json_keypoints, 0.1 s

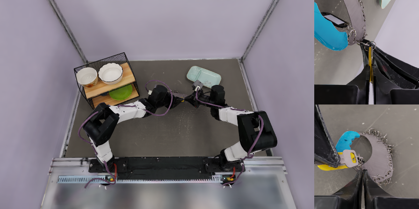R 348 -126 110, 51 81 -28, 85 -53 0, 3. L 327 -87 136, 55 -65 -52, 46 -28 84, 4. Camera -165 16 960, 49 3 -87, 0 -100 -3
{"right": {"points": [287.5, -223.5, 143.7, 338.5, -119.6, 110.1, 358.4, -132.0, 110.0]}, "left": {"points": [260.0, -9.7, 198.5, 332.2, -90.7, 145.8, 321.1, -83.9, 125.6]}}

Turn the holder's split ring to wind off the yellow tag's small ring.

{"right": {"points": [285.6, -223.3, 141.1, 338.2, -120.7, 106.3, 355.2, -131.4, 106.2]}, "left": {"points": [267.0, -10.0, 192.1, 337.8, -90.9, 137.8, 328.3, -85.4, 121.0]}}
